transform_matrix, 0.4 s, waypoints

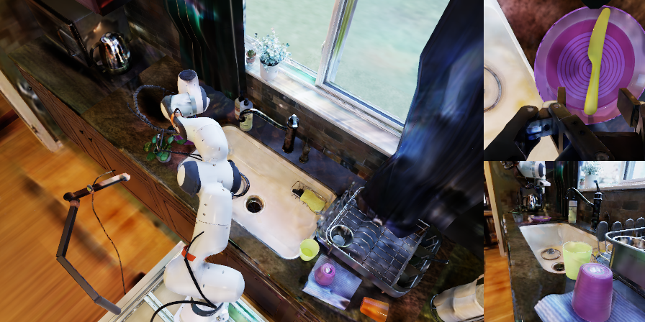R 504 626 116, 0 13 -99, 37 92 12, 56. Camera -128 -277 1429, 40 36 -84, 67 -74 0
matrix: -0.928 0.373 -0.003 0.504 0.370 0.920 0.131 0.626 0.051 0.120 -0.991 0.116; gripper: 0.056

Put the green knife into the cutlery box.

matrix: -0.911 0.412 0.026 0.524 0.411 0.899 0.151 0.638 0.039 0.148 -0.988 0.113
